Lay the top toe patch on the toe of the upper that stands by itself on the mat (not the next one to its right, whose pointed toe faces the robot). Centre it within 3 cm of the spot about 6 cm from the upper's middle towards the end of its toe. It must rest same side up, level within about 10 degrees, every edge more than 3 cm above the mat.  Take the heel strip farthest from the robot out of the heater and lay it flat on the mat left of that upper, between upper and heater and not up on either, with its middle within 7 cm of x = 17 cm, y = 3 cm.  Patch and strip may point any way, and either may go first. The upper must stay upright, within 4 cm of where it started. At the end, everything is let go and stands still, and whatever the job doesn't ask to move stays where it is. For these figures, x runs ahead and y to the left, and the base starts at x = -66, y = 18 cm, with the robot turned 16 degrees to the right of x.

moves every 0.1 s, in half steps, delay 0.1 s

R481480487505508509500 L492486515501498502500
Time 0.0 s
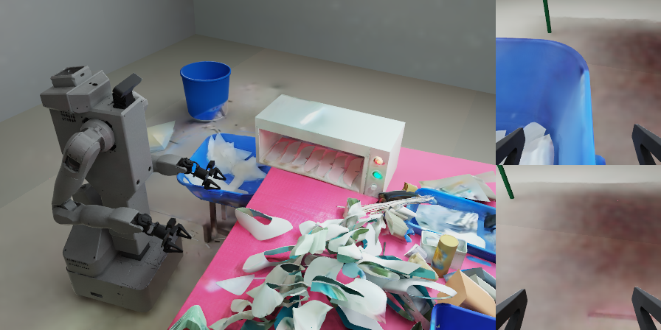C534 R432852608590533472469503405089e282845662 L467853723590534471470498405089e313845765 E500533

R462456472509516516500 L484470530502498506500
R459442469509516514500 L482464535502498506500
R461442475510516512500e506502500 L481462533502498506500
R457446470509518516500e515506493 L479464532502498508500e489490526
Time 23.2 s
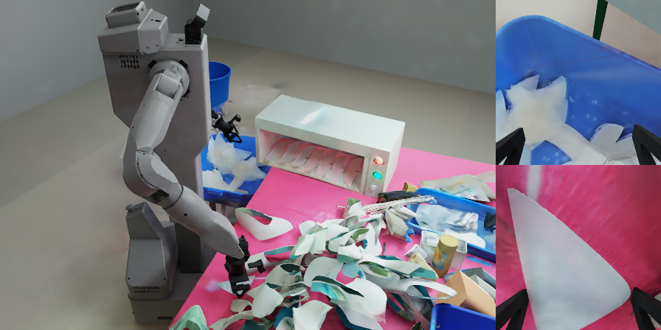C534 R490827526499600504524504403086e420691516 L489818787571570513519500402090e357752733 E500533

R500496500500500500495
R500498502500500500495
hold
R500492500500500500508
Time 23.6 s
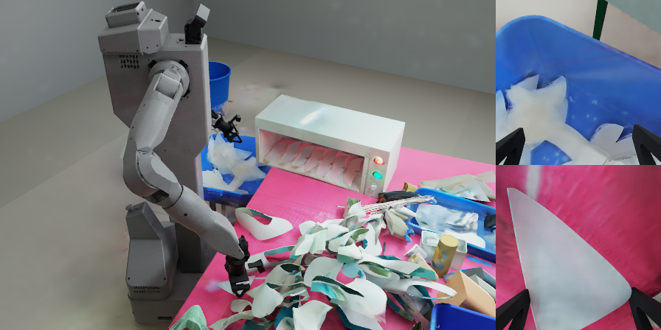C534 R490827526499600504524504403084e420691516 L489818787571570513519500402090e357752733 E500533

R500488500
R496488498
R488492498
R484494500
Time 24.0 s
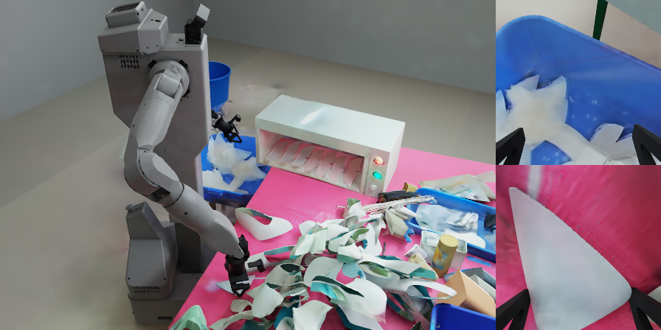C534 R490826525499600504524505403084e421688515 L489818787571570513519500402090e357752733 E500533

R482494498
R488494500
R494496498
hold
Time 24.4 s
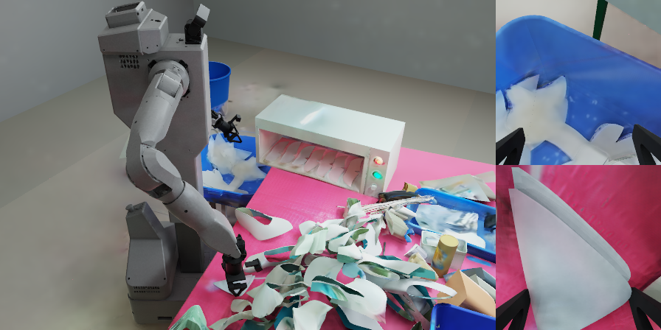C534 R488825525499600504524504403084e423684515 L489818787571570513519500402090e357752733 E500533

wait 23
R474488490
R448480483
R448438473e588356499
R472416472496496502500e590352507
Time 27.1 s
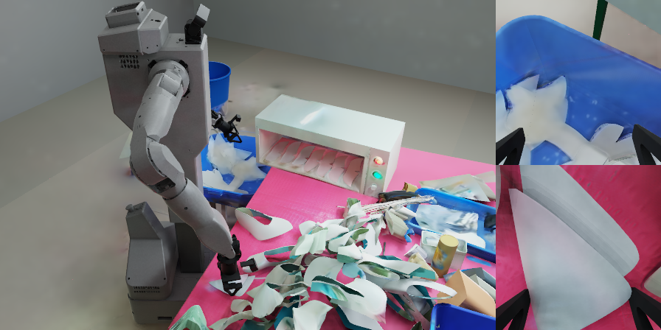C534 R482824525499600505523506403084e427676514 L489818787571570513519500402090e357752733 E500533

R494410478e576368511
R516392490e572364519
R520410494e554394517
R528398506498496500500e546392523
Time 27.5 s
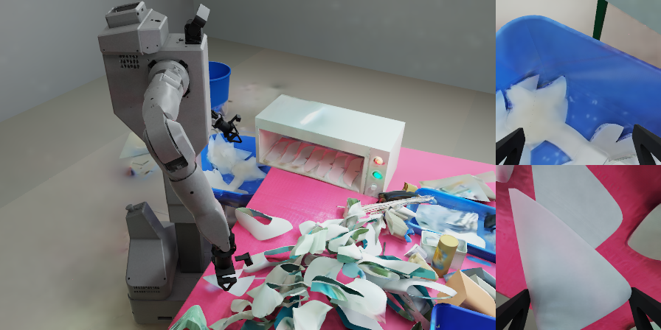C534 R478815523498600505524505403084e437660515 L489818787571570513519500402090e357752733 E500533

R542426529498492500500
R557456549498490498500
R553482563500490496500
R513494542
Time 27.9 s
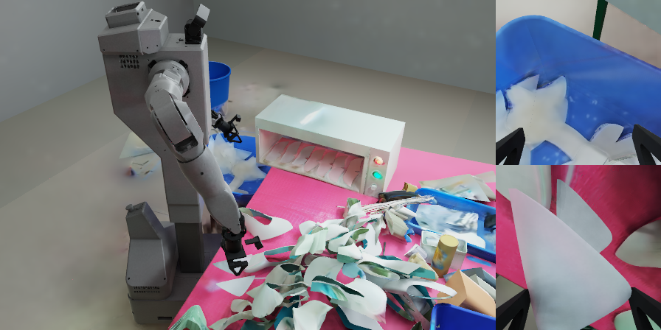C534 R488800527500600502528502404084e443647518 L489818787571570513519500402090e357752733 E500533

R514500538500496502500
R530500546498494502500
R547500560500492500500
R521502544502494500500
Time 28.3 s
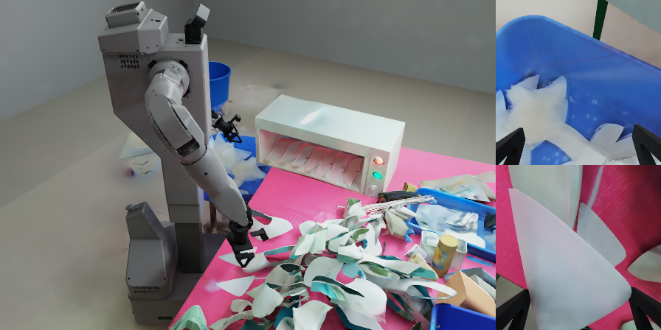C534 R495799538499600502533502405084e443652517 L489818787571570514519500402090e357752733 E500533

R510506538502496502500
R522504546500494502500
R543502564500492500500
R516506542
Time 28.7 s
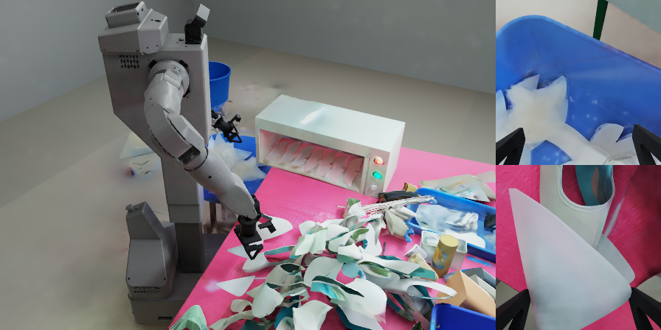C534 R503799547500600502537502407084e442659516 L489818787571570514519500402090e357752733 E500533

R504512540500496504500
R517510548500492504500
R537504564500490502500e600480525
R527506550498492502500e612456529
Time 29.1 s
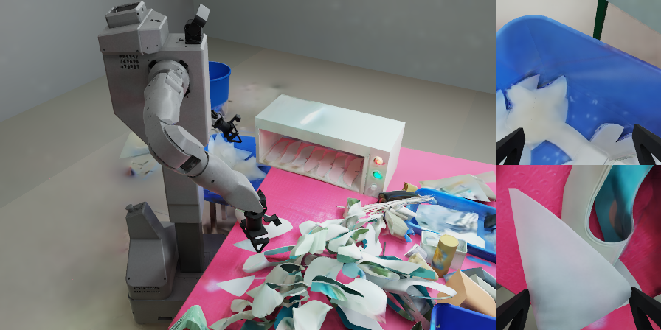C534 R507799554500600502539502408084e441667515 L489818787571570514519500402090e357752732 E500533

R535506562498490504500e638448543
R547502571498486502500e699410584
R551502577498486502500e679430584
R541502562496488502500e647442576
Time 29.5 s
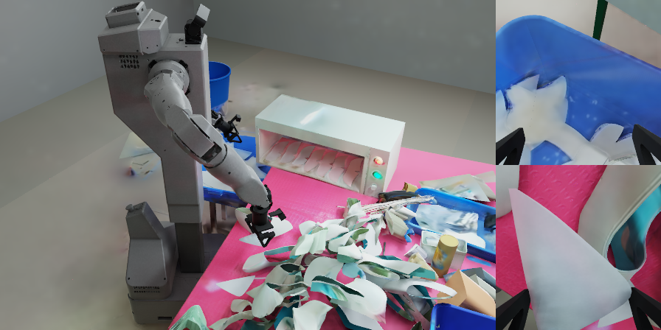C534 R512800563500600502543502410084e459660521 L489818787571570514519500402090e357752733 E500533

R553502573496486500500e631462576
R559500581498486500500e617478575
R563498589498484500500e676432646 L496504502
R547498563498488500500e656426640 L496504500
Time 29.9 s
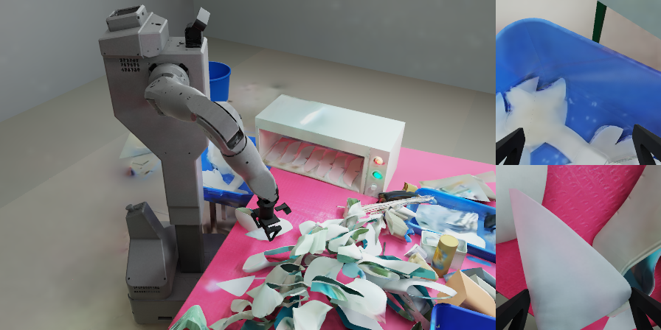C534 R519800572500600501547502412084e477654530 L490818787571569514519500402090e356755733 E500533

R549498563496488500500e634442632
R559496575496486500500e615460623 L500494500
R567496585496486500500e599476613
R559494573498486500500e587474607 L500504498
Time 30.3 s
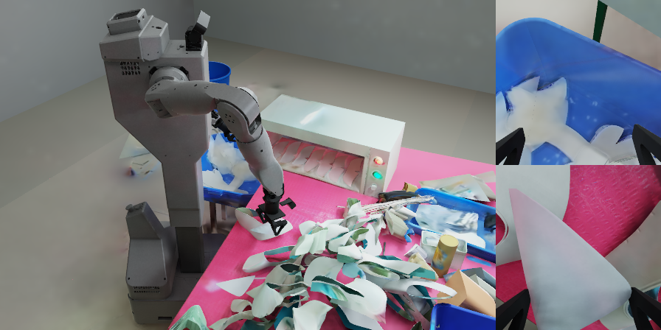C534 R525801580499600500550501414084e492649544 L490818787571569514519500402090e355757733 E500533

R551494563498488498500e602452651
R541498548498490498500e579462625
R534500540498492500500e578458643 L500496500
R534500538498492500500e557474609
